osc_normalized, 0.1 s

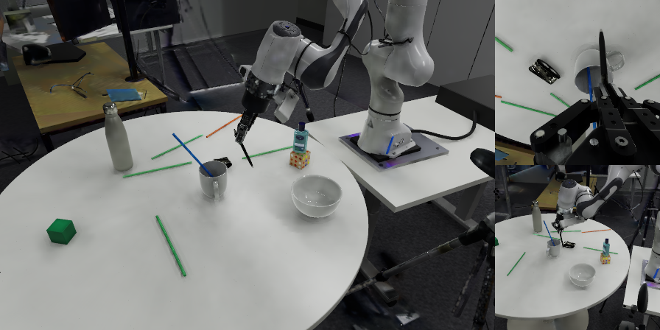R 593 54 226, 26 -23 -94, 67 74 0, 9. Camera 940 903 772, -33 -75 -57, -92 40 0

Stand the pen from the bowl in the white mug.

[0.073, -0.052, 0.007, -0.033, -0.039, 0.009, 1.00]
